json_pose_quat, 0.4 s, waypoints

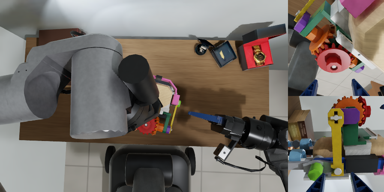R 278 -127 236, 27 96 0, 0 0 100, 31. L 257 24 349, -20 -14 -97, 51 -86 2, 39. Camera 292 5 858, 6 4 -100, 1 -100 -4
{"right": {"position": [0.278, -0.127, 0.236], "rotation": [0.099, 0.097, 0.702, 0.699], "gripper": 0.031}, "left": {"position": [0.257, 0.024, 0.349], "rotation": [0.042, 0.958, 0.260, -0.118], "gripper": 0.039}}

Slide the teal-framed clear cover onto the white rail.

{"right": {"gripper": 0.032}, "left": {"position": [0.263, 0.039, 0.348], "rotation": [0.113, 0.964, 0.191, -0.149], "gripper": 0.024}}
